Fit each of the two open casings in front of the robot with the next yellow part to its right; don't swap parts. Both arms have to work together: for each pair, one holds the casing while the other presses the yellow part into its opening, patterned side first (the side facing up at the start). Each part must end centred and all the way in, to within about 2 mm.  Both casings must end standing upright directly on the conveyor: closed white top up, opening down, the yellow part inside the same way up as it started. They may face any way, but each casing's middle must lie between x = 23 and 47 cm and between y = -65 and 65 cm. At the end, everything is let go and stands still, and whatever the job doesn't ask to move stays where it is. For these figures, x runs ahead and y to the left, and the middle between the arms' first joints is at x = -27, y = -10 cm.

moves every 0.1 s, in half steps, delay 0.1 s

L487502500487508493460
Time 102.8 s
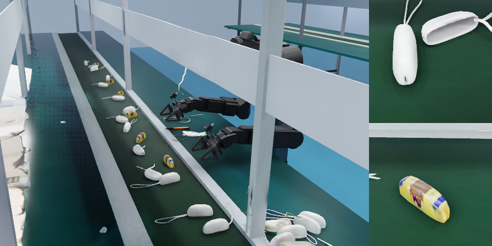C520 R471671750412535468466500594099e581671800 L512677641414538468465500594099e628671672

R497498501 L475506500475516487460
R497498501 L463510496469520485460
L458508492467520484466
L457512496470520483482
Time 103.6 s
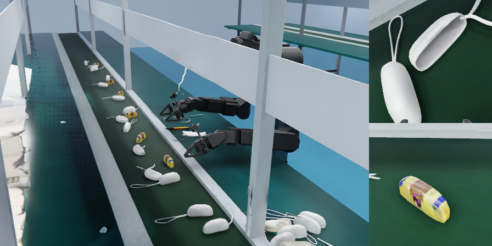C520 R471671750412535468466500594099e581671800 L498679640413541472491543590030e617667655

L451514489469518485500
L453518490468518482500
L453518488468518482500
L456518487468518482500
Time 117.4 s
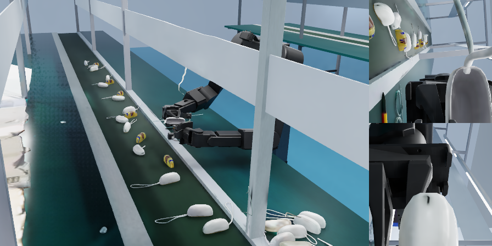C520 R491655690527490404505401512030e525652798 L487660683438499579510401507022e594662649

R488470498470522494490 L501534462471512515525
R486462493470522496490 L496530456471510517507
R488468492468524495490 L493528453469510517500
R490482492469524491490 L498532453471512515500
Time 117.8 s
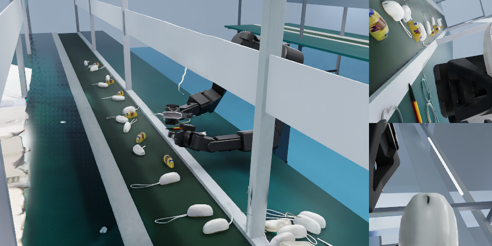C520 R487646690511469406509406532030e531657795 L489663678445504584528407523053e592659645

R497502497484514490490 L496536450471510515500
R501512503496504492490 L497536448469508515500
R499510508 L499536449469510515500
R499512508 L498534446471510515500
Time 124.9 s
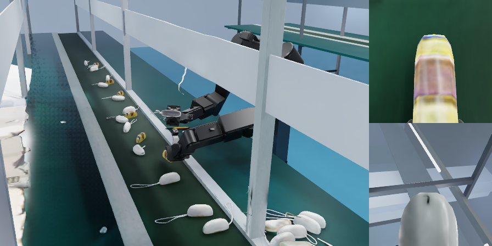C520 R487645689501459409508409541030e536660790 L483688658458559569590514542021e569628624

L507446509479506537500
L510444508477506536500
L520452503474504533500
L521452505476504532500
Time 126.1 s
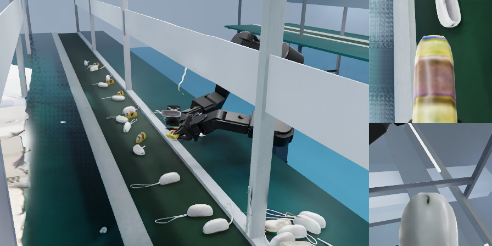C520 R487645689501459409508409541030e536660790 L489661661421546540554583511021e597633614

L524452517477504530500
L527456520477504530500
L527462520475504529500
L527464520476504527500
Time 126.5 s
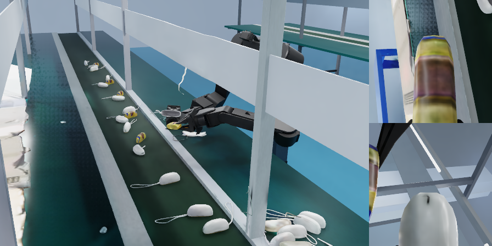C520 R487645689501459409508409541030e536660790 L491650663411533532533594494021e602632612

L523464519476504527500
L522466521476504527500
L522472521477502528500
L520474522477504528500
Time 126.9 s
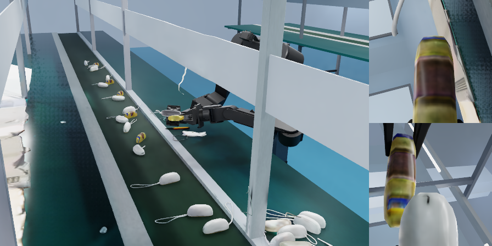C520 R487645689501459409508409541030e536660790 L494641665405518527511596475021e605632612

L515484522476504526500
L509484522476502527500
L504502525489502513500
L497516527
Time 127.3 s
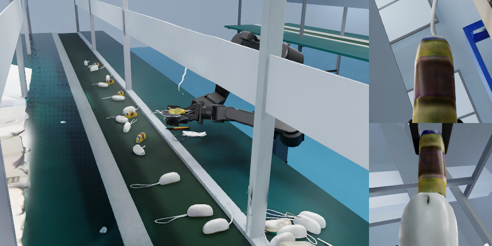C520 R487645689501459409508409541030e536660790 L495636668403503526491590458021e605633612

L491514525
L490512524
L488510515
L488512511
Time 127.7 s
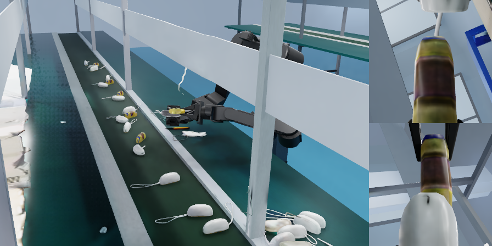C520 R487645689501459409508409541030e536660790 L495637672404502527491591459021e603635614

L487512512
L489510513
L491506507
L494502504
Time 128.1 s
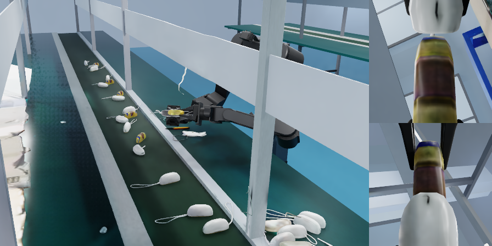C520 R487645689501459409508409541030e536660790 L494639674404503527492591460021e602636615

L493502502
L495502502
L495500502
L495500502
L495500502
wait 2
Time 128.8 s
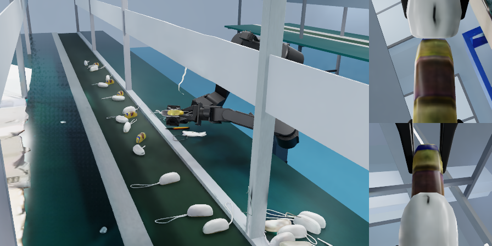C520 R487645689501459409508409541030e536660790 L493640675404503527492591460021e601636615

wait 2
L497500503503500497500
L495500507506498494500
L493500513505498498500
L494496517
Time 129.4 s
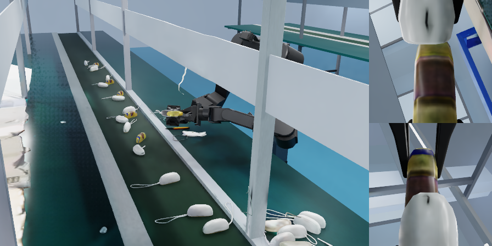C520 R487645689501459409508409541030e536660790 L492641675404506526495592461021e600637616

L493498514
L492502512
L490506511
L492508512
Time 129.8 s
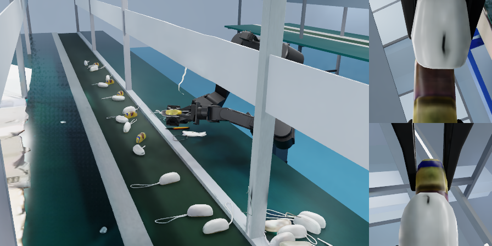C520 R487645689501459409508409541030e536660790 L491640678404504526494592462021e598639618

L492506510
L495506509
L496506511
L495506513
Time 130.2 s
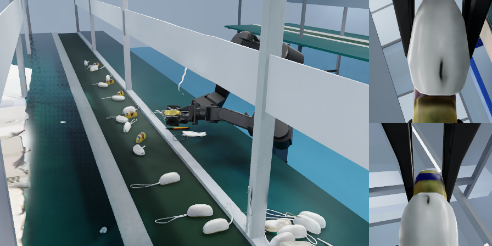C520 R487645689501459409508409541030e536660790 L489641680404504526494592462021e596640619

L496506511
L498502506
hold
hold
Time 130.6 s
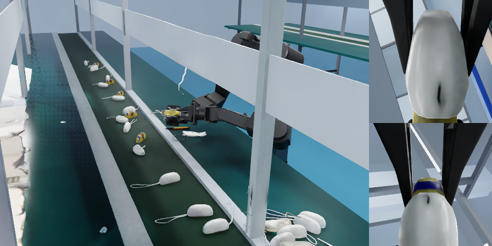C520 R487645689501458409508409542030e536660790 L489642682404505526494592462021e595641621

hold
L499504508499500497500
L498508518497498497500
L500504519
L505500517
R503496497 L504500506500502500514
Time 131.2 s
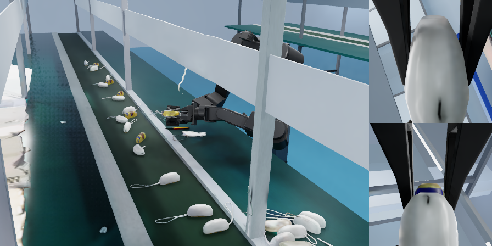C520 R486646689500459409508409541030e536660791 L488643683403506524496592460021e593642622

R503496499 L504500506500502500513
L504500506500502500509
L504498506
L503498503
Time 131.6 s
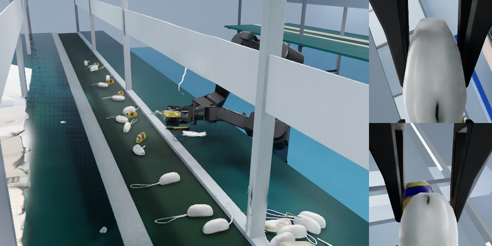C520 R486646689500459409508409541030e536660791 L488644684403507524496592460033e593642622

L503498503
L501498503500516494500
L499496502498532487500
L490492480494532487500
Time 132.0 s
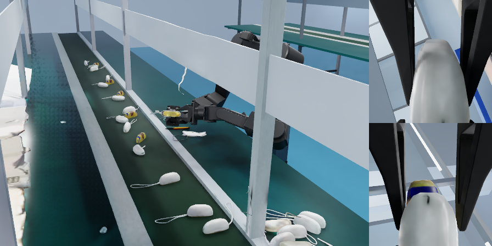C520 R486645689501459409508409541030e536660791 L489644687407510534496592461033e592640621

L487494470494528487500
R498504499 L487496472496528488500
R498504499 L485496471496528488500
L483498471495528485500
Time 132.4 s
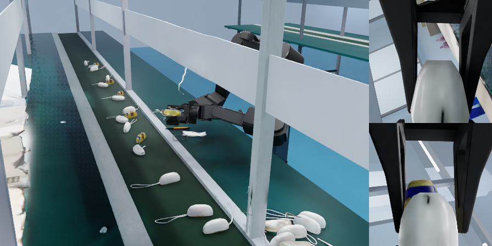C520 R487644689501458409508410542030e536660791 L489644688421520558494592461033e589632615

R498504499 L483496471494528487500
R498504499 L483498471496526488500
R498504499 L481498470496526486500
R497504501 L480498472496528486500
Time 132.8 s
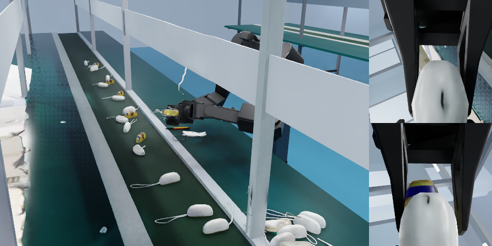C520 R486645689501458409508409542030e536660791 L488643687442529576493591460033e584624613

L480502474497528484500
L479508482498512489494
L481506489499498496494
L494506494
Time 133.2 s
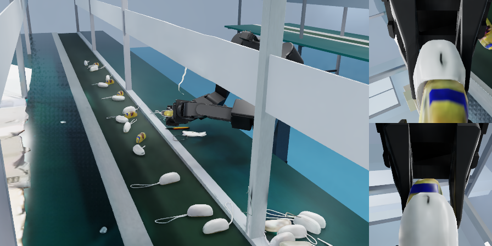C520 R486645689500459409508409541030e536660791 L487643684458535584493591459029e578619612

L496504494
L496504494
L496504494
L496502494501498498483
L497502497500498500483
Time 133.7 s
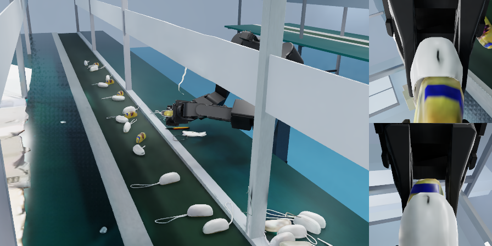C520 R486645689500459409508409541030e536660791 L486643684458535584494591459025e578619613

L498500499500500500489
L500500500500500500489
L498500499500500500489
L500496487
L499492478
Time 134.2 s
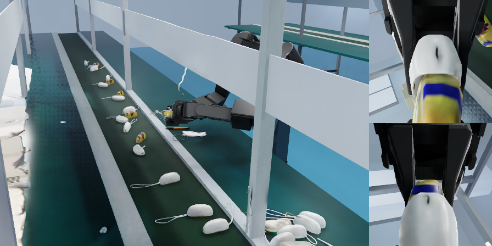C520 R486646689500459409508409541030e536660791 L486643683457535583494591459022e578619613

L499492478
L502490477501482509490
L507490475502470513490
L520492479500480511490
